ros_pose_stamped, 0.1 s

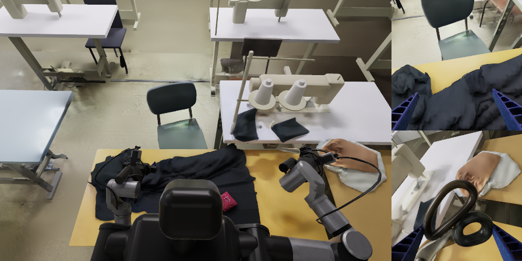R 405 -599 366, 55 -69 -47, -83 -41 -38, 91. L 436 233 244, 79 -9 -61, -12 -99 0, 103. Camera -83 -34 1297, 56 0 -83, 1 -100 1
right_pose: {position: {x: 0.4045, y: -0.5988, z: 0.3656}, orientation: {x: 0.673, y: -0.533, z: 0.501, w: 0.115}}
right_gripper: {position: 0.0912}
left_pose: {position: {x: 0.4355, y: 0.2331, z: 0.2436}, orientation: {x: 0.896, y: -0.054, z: 0.440, w: 0.026}}
left_gripper: {position: 0.1034}

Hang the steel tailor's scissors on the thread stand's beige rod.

right_pose: {position: {x: 0.4249, y: -0.6034, z: 0.3972}, orientation: {x: 0.689, y: -0.466, z: 0.534, w: 0.151}}
right_gripper: {position: 0.0500}
